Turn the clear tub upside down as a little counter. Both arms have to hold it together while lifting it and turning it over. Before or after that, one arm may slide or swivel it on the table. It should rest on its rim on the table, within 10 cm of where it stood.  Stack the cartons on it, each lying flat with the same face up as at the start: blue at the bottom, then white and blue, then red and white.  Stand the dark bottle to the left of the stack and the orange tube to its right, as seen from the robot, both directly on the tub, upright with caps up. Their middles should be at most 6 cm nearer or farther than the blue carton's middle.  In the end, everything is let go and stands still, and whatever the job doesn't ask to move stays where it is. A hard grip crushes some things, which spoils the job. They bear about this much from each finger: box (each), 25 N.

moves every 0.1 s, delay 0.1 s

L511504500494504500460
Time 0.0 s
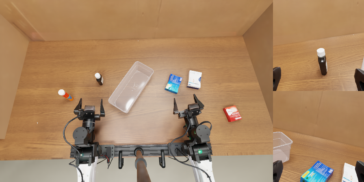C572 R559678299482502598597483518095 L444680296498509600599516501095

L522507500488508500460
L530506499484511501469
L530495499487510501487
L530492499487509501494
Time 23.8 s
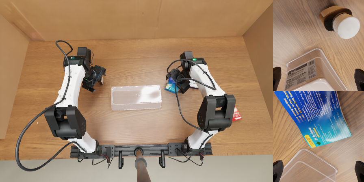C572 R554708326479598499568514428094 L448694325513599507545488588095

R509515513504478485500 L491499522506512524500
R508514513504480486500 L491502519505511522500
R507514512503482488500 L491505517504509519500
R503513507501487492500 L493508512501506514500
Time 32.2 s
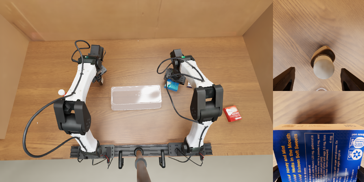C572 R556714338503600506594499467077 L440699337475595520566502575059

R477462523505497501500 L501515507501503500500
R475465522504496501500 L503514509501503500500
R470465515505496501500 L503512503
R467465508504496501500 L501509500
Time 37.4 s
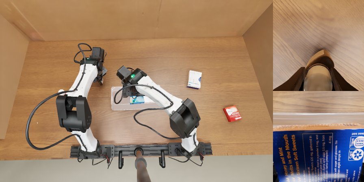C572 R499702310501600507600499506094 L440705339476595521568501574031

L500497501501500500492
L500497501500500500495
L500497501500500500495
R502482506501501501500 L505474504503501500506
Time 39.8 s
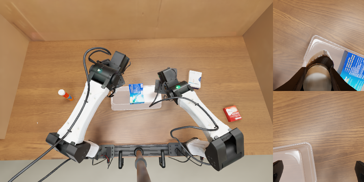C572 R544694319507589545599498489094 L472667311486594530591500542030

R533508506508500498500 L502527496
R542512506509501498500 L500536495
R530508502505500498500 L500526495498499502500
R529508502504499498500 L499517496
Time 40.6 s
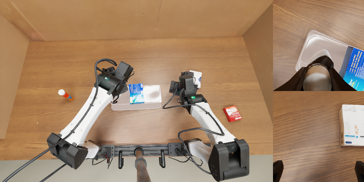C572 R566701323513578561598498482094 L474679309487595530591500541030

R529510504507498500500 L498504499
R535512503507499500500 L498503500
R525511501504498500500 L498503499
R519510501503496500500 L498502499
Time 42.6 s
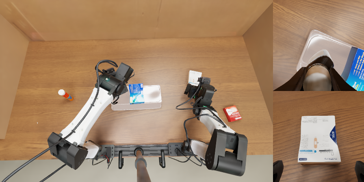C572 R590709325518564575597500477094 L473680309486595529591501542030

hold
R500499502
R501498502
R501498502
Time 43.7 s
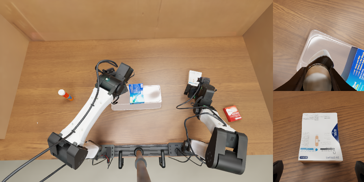C572 R589710325516565575598501479094 L473680309486595529591501542030

hold
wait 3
L500500500500500500540
L500500500500500500540
L501500500500500500540
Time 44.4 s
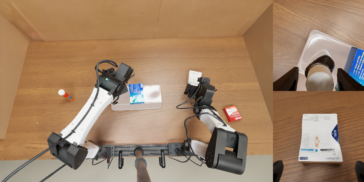C572 R589710325516565575598501479094 L473680309486594530591501542069

L501501500500500500526
L500501500500500500515
hold
hold
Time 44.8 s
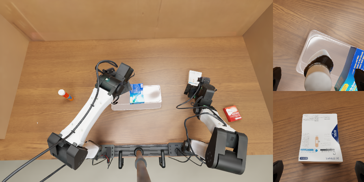C572 R589710325516565575598501479094 L473680309486594530591500542095

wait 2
R503499510502499499500 L502486501501500500500
R505499520503499499500 L504470501502500499500
R505500519 L505469503503500498500
R503506515 L501465503504502498500
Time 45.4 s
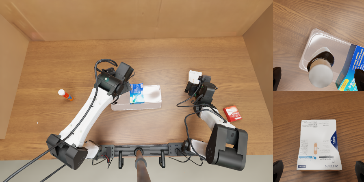C572 R591709329517563576598501478094 L474676308486594530591500541095

R502510513 L494464498502504499500
R502511512 L493463498502505499500
R501513510 L482476499503510499500
R501513511 L469489498502513499500
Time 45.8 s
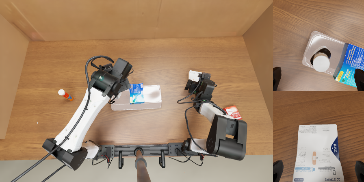C572 R592711333517562576598501478094 L472666307487594533592499539095

R501514510 L463498496500516501500
R501515510 L463505495499520501500
R501515510 L464509497500522500500
R500514510 L466510497500522500500
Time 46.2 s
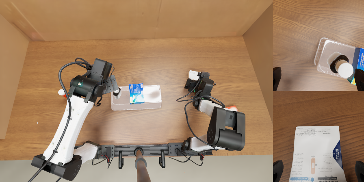C572 R593715337517562576598501478094 L458665307491592538595497530095

R500514510498498500500 L468509496501524500500
R500514510 L469511497501525499500
R500514511 L469512497501525499500
R500516509 L470512497502526499500
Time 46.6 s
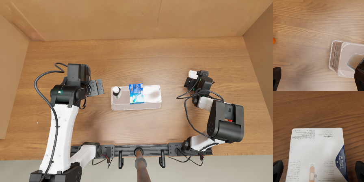C572 R594719341517563576598500478094 L444668306496591541599497516095

R500518508 L471512498503526498500
R500518507498499500500 L473510499504526498500
R499513504 L473510500505526497500
R499507502 L472511501506526497500
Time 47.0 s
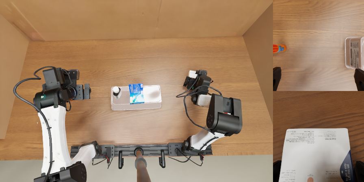C572 R594724343516564575598500478094 L428671304503590544600497498095

R498504501 L472514502505526497500
R498505500 L472516503506526497500
R498505499 L471514503507526496500
R498505499 L471512504508525496500
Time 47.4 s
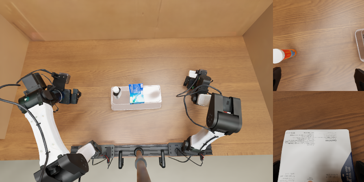C572 R595724344516564575598500478094 L417676303511589545598496483095

R498504499 L470509505509525497500
R498503500 L468504506511524498500
R498502500 L468502507512522498500
L479499507511518498500
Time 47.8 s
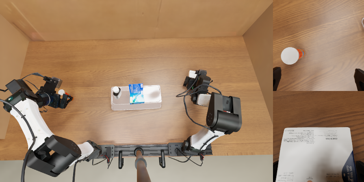C572 R594725344516564575598500479094 L405682302522587544594494465095

L483498507511516499500
L484497507510513499500
L482498507509511498500
L485500506508510497500
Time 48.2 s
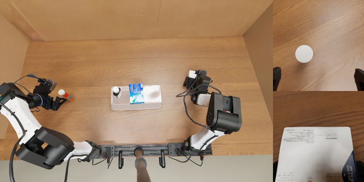C572 R594725344516564575598500479094 L398683302527585546588497453095

L487499506508509497500
L489498506507507497500
L490497506507506498500
L490498506506505497500
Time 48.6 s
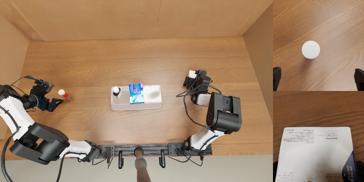C572 R594725344516564575598500479094 L394685301531583546585497447095

L490498505506505497500
L490498506506504497500
L494497506506503497500
L496496506505502497500
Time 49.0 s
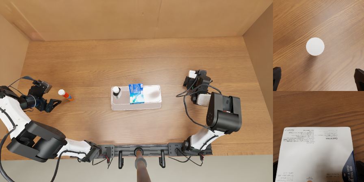C572 R594725344516564575598500479094 L392686301532583545583498444095

L498496506505502496500
L498496506505501496500
L497497506504501496500
L497497506504500496500
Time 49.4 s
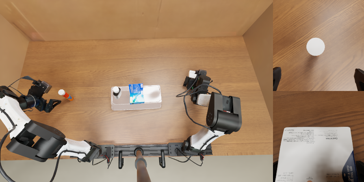C572 R594725344516564575598500479094 L391685301533582546582499443095

L498498504504500497500
L500498503503500498500
L500498502
hold
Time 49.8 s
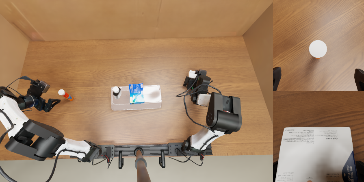C572 R594725344516564575598500479094 L391685302535580549582499443095

hold
hold
hold
R500500499500500501495 L500500499499500500495
R500500499500500501495 L500500499499500500495
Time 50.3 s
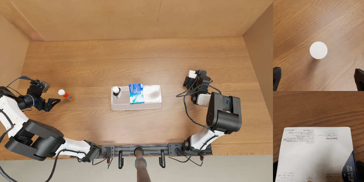C572 R594725344516564575598500479093 L391685303536579549582499442094

R500500500500500500494 L500500500499500500494
R499500500500500500494 L500501500500500500494
R500500499500500500494 L500501499499500500494
R501500499500500500494 L500501499499500500494
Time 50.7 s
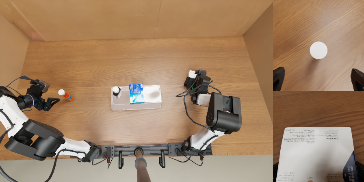C572 R594725344516564575598500479084 L391684303536579549582498442084

R500500499500500500494 L500501499500500500494
R499500499500500500494 L500501500500500501494
R500500499500500500494 L500501500500500501494
R500501499500500500494 L500501499500500500494
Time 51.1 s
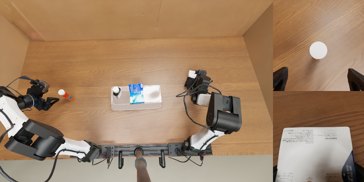C572 R594725344516564575598500479076 L391685303536579549582498442076

R500501499500500500494 L501501499499500500494
R500501499499500500494 L500501499499500500494
R500501499499500500494 L500501500500500500494
R500501499499500500495 L500500500500500500494
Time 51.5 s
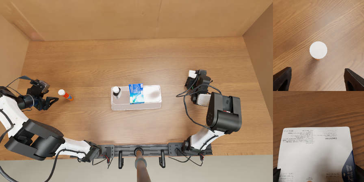C572 R594724344516564575598500479071 L391685303536580549582498442067

R500501499499500500495 L500500500500500500495
R500501499499500500507 L500500500
L500500500
hold
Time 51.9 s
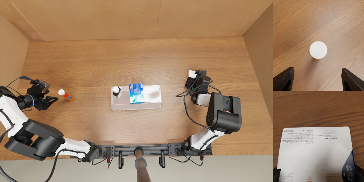C572 R594725344516564575598500479071 L391685303536580549582498442061

hold
R496486501501499500500 L508504504500501500500
R492471503502497500500 L515509508500502500500
R491462507504497499500 L520511508499503500500
R484452509507497499500 L520509509
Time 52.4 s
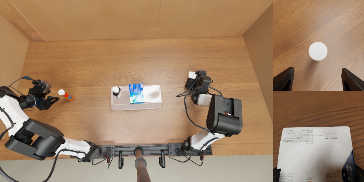C572 R593724341515568572598500479071 L392687304537580548581498441061

R478446508508497499500 L515507509
R477444507509498499500 L511506508
R475448505509499499500 L510509507500498499500
R473455501507500499500 L509512507
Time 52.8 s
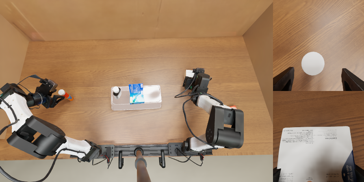C572 R585713340510568573599501486071 L396692307538580547580497439061

R472460499506501499500 L509514507499498498500
R472462498506502499500 L507511508499498499500
R471463497507502500500 L504510509499497499500
R472464497507503500500 L502510508499497499500
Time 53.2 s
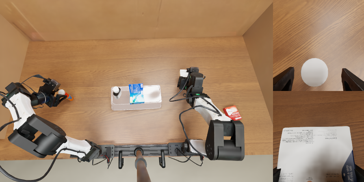C572 R573706337507568573600500490071 L397696309537580548580499441061

R471465497507503500500 L503509504499497498500
R470466496506503500500 L504508502498498498500
R471465498507503501500 L505507501498499498500
R470460500508504501500 L505505501
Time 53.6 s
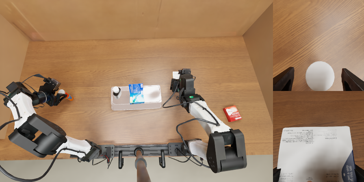C572 R561702331505570571600498494071 L396697311535580549582500442061

R469459500509504502500 L505505501
R469460501509504502500 L505506501
R469462500509504502500 L504505501
R468462499509504502500 L502503500
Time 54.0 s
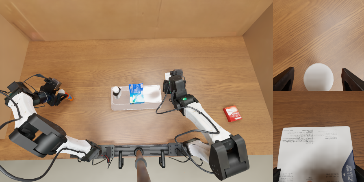C572 R549697327504570571600497497071 L397697311535580549582499443061

R468462499509504502500
R468461499509504503500
R466462499509504504500
R465464498509504504500
